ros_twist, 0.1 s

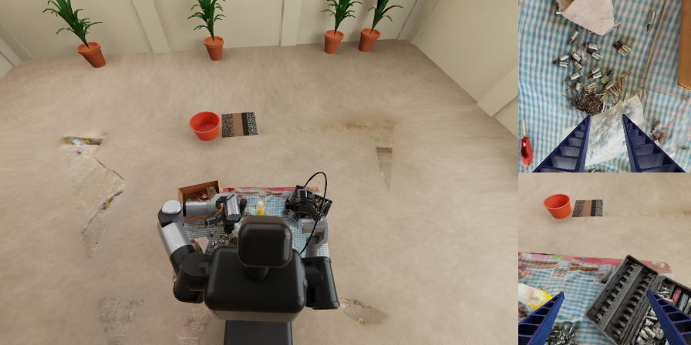R 442 -218 247, 81 13 -57, 16 -99 0, 103. L 290 180 132, -9 25 -96, 97 24 -3, 41. Camera -99 -11 1308, 56 1 -83, 2 -100 0

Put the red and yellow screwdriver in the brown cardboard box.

right_twist: {linear: {x: 0.000, y: 0.000, z: 0.000}, angular: {x: 0.00, y: 0.00, z: 0.00}}
right_gripper: {position: 0.103}
left_twist: {linear: {x: -0.155, y: -0.173, z: -0.039}, angular: {x: -0.03, y: 0.11, z: -0.07}}
left_gripper: {position: 0.042}
